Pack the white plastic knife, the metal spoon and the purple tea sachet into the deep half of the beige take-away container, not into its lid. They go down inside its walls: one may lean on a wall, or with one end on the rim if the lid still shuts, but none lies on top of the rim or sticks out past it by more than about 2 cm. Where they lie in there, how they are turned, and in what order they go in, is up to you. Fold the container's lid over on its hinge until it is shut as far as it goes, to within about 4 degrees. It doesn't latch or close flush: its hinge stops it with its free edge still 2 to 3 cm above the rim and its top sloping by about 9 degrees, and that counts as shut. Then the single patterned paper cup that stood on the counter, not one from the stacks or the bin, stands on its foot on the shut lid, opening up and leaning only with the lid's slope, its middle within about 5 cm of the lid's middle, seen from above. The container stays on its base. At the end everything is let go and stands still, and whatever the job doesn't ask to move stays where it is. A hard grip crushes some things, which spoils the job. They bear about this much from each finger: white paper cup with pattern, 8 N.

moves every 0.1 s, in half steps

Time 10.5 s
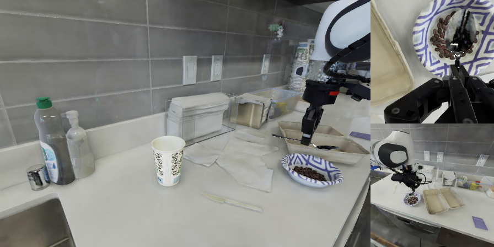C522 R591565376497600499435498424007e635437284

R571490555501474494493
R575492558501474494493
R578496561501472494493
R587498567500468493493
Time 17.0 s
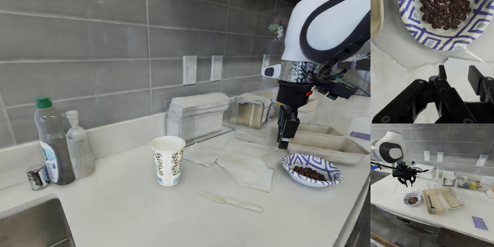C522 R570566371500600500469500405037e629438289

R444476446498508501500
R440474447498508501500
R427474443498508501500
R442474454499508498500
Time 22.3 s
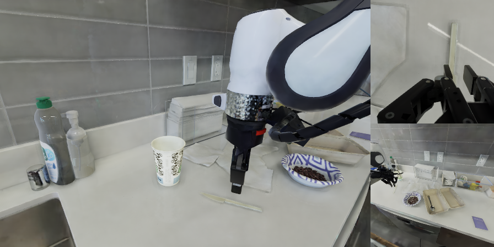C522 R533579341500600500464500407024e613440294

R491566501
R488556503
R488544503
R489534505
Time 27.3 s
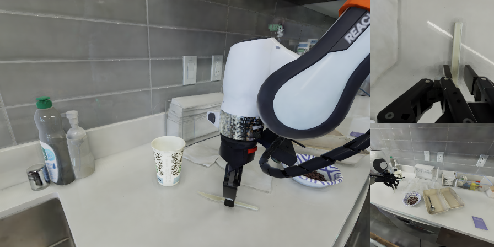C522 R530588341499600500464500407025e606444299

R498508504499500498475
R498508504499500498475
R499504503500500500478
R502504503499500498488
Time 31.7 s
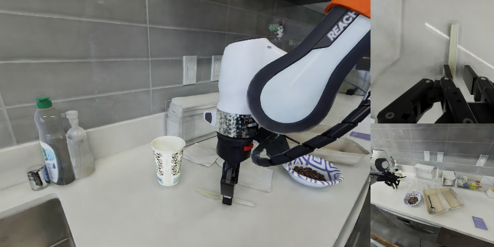C522 R529588343500600498466498406024e605444301

R490514517
R490512517
R491512516
R491514516
R490514514
R490514514
R490514514
R490514514
R492514513
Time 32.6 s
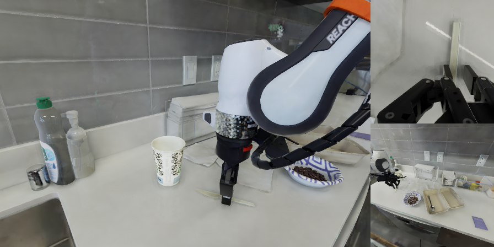C522 R529589343500600499467499406024e605445301

R493514512
R496514508
R499514506
R500500500500500500500
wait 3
R501502502
R501504502
R501504502
R501506502
R501508502
R501508502
R501508502
R501510502
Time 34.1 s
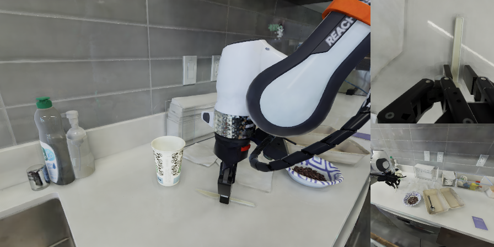C522 R528589344500600500467500406024e604445302

R501510502500502500476
R501510502500502500476
R503510501500502500479
R504504499499502498488
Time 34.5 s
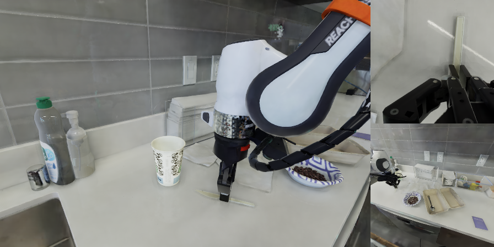C522 R528588344500600500466500406011e604445302

R504504499499502498490
R504504499499502498490
R504504499499502498490
R504504499
R504504499
R504504499
R504504499
R504504499
R504504499
R504504499
R504504499
R504504499
R504504499
R504504499
R504504499
R504504499
R504504499
R504504499
R504504499
R504504499
R504504499
R504504499
R504500499
R504498499
R504494499
R504492499
R504488499
R504486499
R503484498
R503480498
R503480498
R503480498
R502480496
R502480496
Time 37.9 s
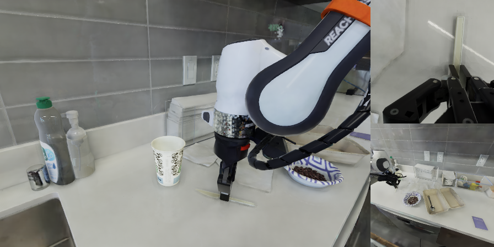C522 R528588345500600500466500406011e604445302

R502482496
R502484496
R502486496
R501490494
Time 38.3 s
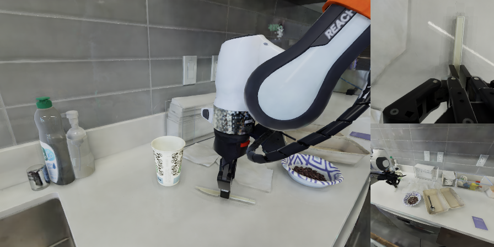C522 R528586345501600500466500406011e605445301

R501496494
R503500493
R503504493
R503504493
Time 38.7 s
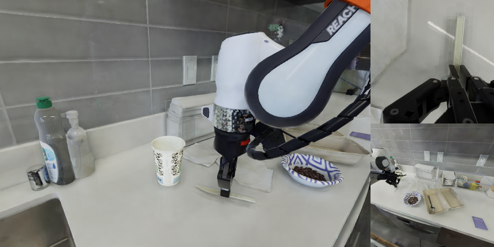C522 R528586345501600500465500406011e606444301

R501504494
hold
hold
hold
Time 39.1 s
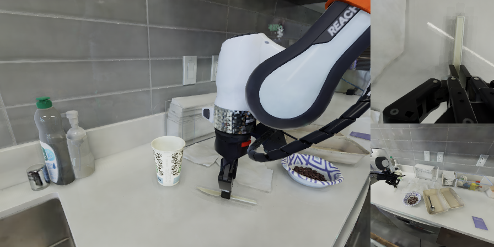C522 R528586344501600499465500406011e606444300

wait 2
R498470501
R498442501
R510418508
R522404511
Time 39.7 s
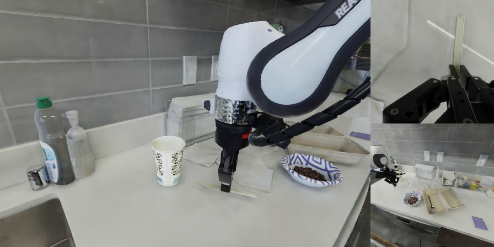C522 R528580344500600500465500406011e609442298

R544414526
R566432540
R584450549501498497490
R571470541
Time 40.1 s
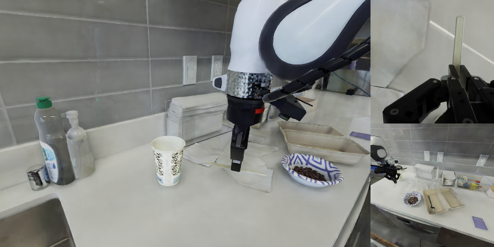C522 R535569350499600500466500406011e617439292

R575482539
R576490540
R586494548
R571494541
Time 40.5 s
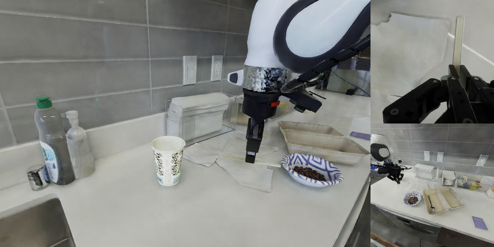C522 R545568356500600501466500406011e622438290

R574494542
R577492542499498498490
R586492548
R571492541
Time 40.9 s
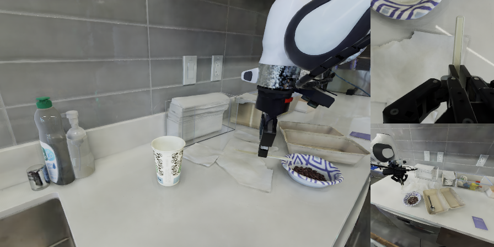C522 R555567362499600501467500406011e625438289

R574492542
R576494545
R587494550
R572494543499498498490
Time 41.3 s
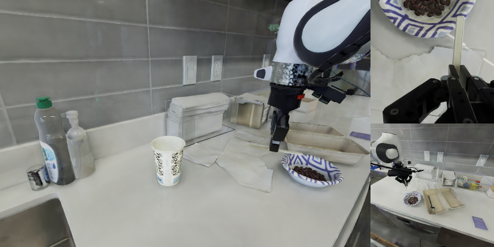C522 R565566368499600500466500406011e628438289

R575494543
R578494544
R587494550
R574494542
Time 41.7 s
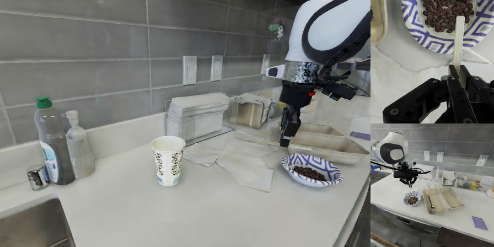C522 R575566374498600500467499406011e630438289

R578494544
R580492547499496496490
R589492553499496496490
R576492548501496494490
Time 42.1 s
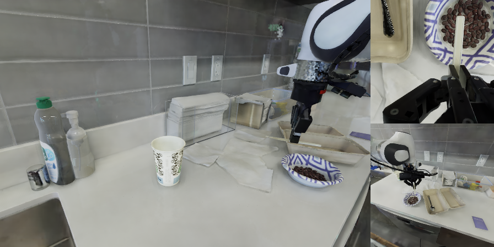C522 R585566380497600500467499406011e632438289

R578492551501496494490
R580490554500496493490
R590490562500496493490
R578492554500496493490
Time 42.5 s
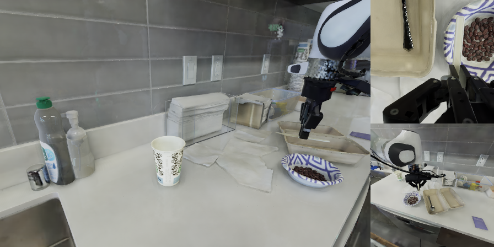C522 R595565385496600501468499405011e633438290

R581494559500498493490
R582498560499496491490
R592498568499496491490
R579502560497496492490
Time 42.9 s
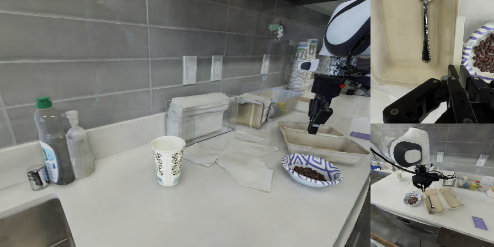C522 R605563391496600502468500405011e634438291

R583506562496498491490
R584510564496498491490
R592512568497498492490
R575512558497498492490
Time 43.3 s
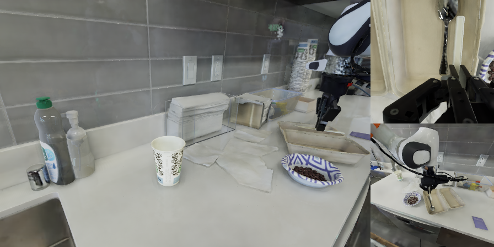C522 R614563397497600502469501405011e634438294

R564536551496498493490
R552560545497498495490
R548578545497498495490
R542572544
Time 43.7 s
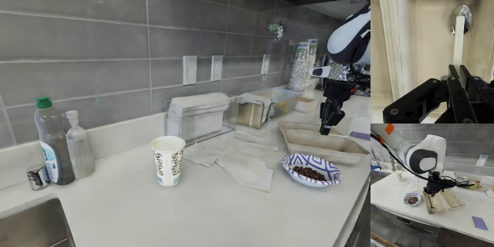C522 R622570400497600500470499405011e631440301

R534572540
R525564536
R520558533
R517552529
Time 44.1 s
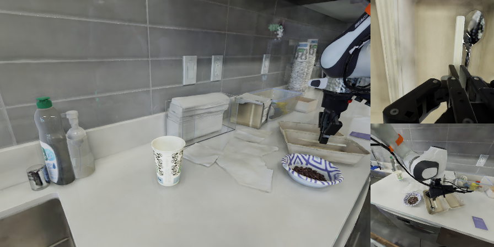C522 R623577402498600500470499405011e629442307

R515544529
R515538529
R514532527
R512530528
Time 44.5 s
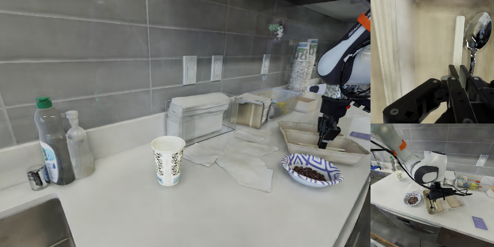C522 R624583402498600499470499405011e627443311

R511530527
R511530527
R512526525
R512520525501500497516
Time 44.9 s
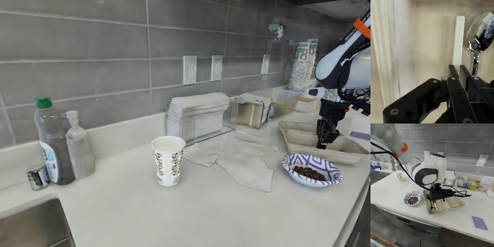C522 R624585402499600499470499405011e626444313

R512516525501500497516
R511512527503500498516
R510512525503500498507
R510512522
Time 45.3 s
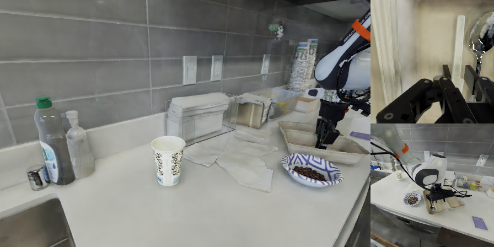C522 R624586403499600500469500405027e626444314

R508512519
R507510514
R504506509
R501502504
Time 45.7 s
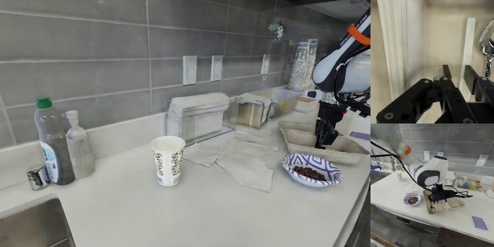C522 R626587405500600500470500405026e625445316

hold
R499496498
R498496497
R499496496
R499496496
R499496496
R499496496
R499496496
R499496496
R499448496
R499400496
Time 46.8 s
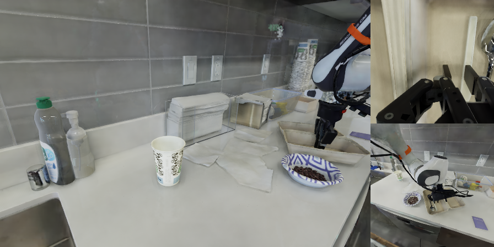C522 R625585406499600501470501405026e626445315

R523368506497504499540
R549356515497510499540
R576394526496516498540
R593440531495520496540
